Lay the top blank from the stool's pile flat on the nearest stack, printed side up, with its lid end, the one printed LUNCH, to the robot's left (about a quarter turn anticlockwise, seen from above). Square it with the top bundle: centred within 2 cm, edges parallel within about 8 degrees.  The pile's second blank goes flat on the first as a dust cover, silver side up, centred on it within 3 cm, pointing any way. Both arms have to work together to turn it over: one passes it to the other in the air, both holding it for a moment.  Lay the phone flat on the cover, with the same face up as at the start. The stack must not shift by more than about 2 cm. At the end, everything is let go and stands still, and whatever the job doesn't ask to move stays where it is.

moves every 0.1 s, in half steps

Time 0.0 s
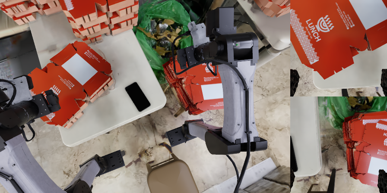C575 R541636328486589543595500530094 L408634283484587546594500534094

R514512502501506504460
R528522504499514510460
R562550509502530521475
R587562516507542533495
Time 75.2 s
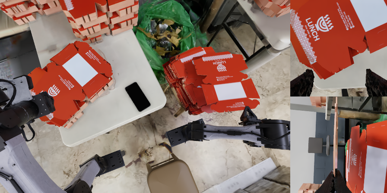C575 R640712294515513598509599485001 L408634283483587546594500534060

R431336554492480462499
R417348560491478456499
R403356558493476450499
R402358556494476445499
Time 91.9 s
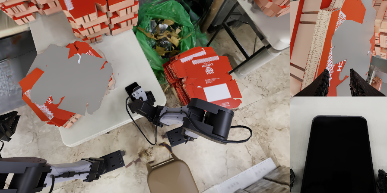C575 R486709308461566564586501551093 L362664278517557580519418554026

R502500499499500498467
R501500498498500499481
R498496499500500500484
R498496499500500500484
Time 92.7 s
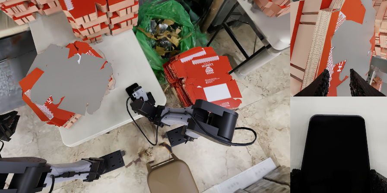C575 R489708307463569562585499552077 L362664278517557580520418554026

R488382507
R473336513508500510490
R461308520510500515490
R466306520509498511490
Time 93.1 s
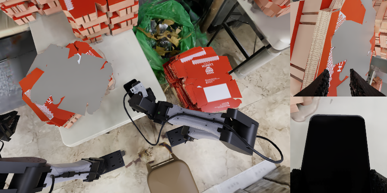C575 R487688306462570561585500553076 L362664278517557580520418554026

R473312515509498507490
R445336518507490504490
R415354522509484507490
R374386530508474508490
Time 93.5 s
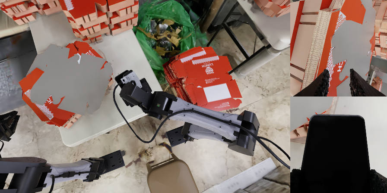C575 R479666308460571558582499557076 L362664278517557580520418554026

R347412535508468508490
R328434536509464511490
R317440539512462518490
R311446539513460522490
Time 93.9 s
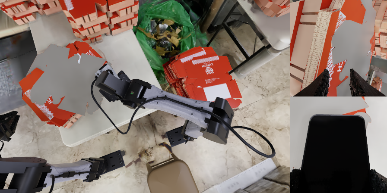C575 R460664311456575549573498569076 L362664278517557580520418554026

R306448542514460525490
R299446544515458529490
R297444544514458531490
R310442541514462531490
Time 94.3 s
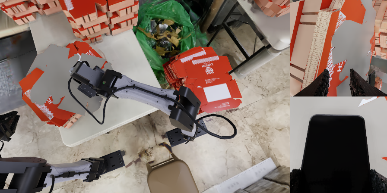C575 R432666317446576537556500583076 L362664278517557580520418554026

R323444539515464529490
R355458531514470525490
R379474525513474522490
R416494518511482520490
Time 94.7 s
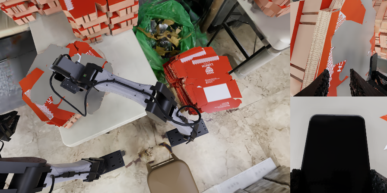C575 R413668320439574529545501590076 L362664278517557580520418554026

R438506516511486520490
R452490516511492522490
R453476518512494524490
R452466522513496527490
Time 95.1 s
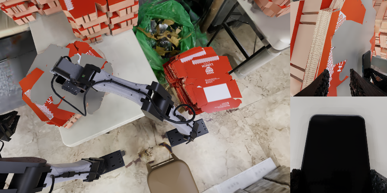C575 R413672319440576526541501591076 L362664278517557580520418554026

R452464524513498527490
R452464524513498527490
R452464522513498527490
R455464521513498527490
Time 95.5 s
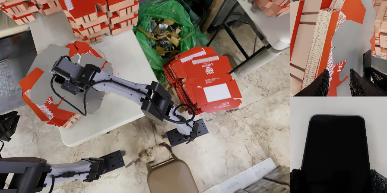C575 R411672320439574527540501591076 L362664278517557580520418554026

R457466519512500524490
R465468515511500522490
R472470513507500519490
R478472511506500514490
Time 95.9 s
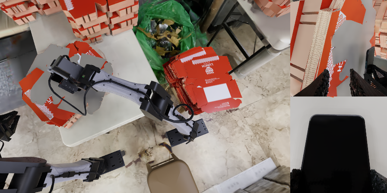C575 R408671321435571528540500592076 L362664278517557580520418554026

R483478508505500512490
R490484506504500507490
R493490502
R498496501
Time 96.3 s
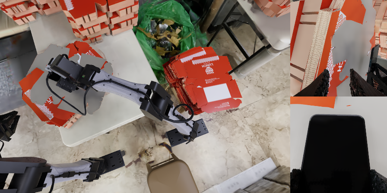C575 R406668322431567530540500592076 L362664278517557580520418554026

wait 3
R502506501
R502510501
R502524501
R502536499
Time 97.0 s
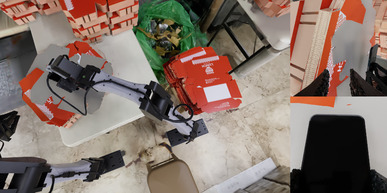C575 R406669322431566530540500592076 L362664278517557580520418554026

R502540499
R500532500
R496518501
R493512502
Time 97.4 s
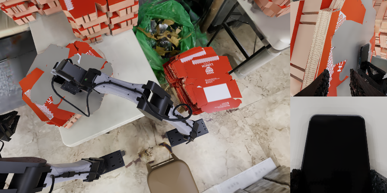C575 R407676322433568529540500592076 L362664278517557580520418554026

R496510501
R498514501
R498512499
R498508499
